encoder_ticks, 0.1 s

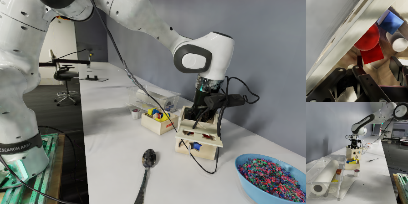R joints -15 24 -7 -99 16 122 -117, 618 -206 79, 4 18 -98, -100 6 -3, 48. Camera 211 -623 360, 42 85 -32, 90 -42 5
1874,2323,1964,916,2229,3434,718,48

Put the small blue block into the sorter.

1875,2317,1964,912,2228,3433,720,47
